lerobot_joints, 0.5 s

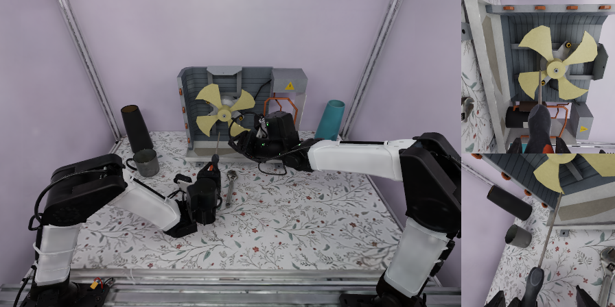R joints 40 101 70 7 -9 46, 388 -35 220, 60 70 -40, 30 -65 -69, 60. L joints -63 121 58 59 -64 -93, 344 50 161, 100 1 -1, 1 -1 100, 29. Camera -176 -38 661, 77 4 -64, 4 -100 -1
{"right_j1.pos": 40.1, "right_j2.pos": 101.1, "right_j3.pos": 70.4, "right_j4.pos": 6.7, "right_j5.pos": -8.7, "right_j6.pos": 45.8, "right_grip.pos": 65, "left_j1.pos": -62.8, "left_j2.pos": 120.7, "left_j3.pos": 57.7, "left_j4.pos": 59.5, "left_j5.pos": -63.7, "left_j6.pos": -92.9, "left_grip.pos": 31}

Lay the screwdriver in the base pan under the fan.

{"right_j1.pos": 44.3, "right_j2.pos": 106.6, "right_j3.pos": 74.0, "right_j4.pos": 3.9, "right_j5.pos": -6.6, "right_j6.pos": 67.7, "right_grip.pos": 64, "left_j1.pos": -62.8, "left_j2.pos": 121.7, "left_j3.pos": 58.8, "left_j4.pos": 60.1, "left_j5.pos": -63.9, "left_j6.pos": -91.8, "left_grip.pos": 0}
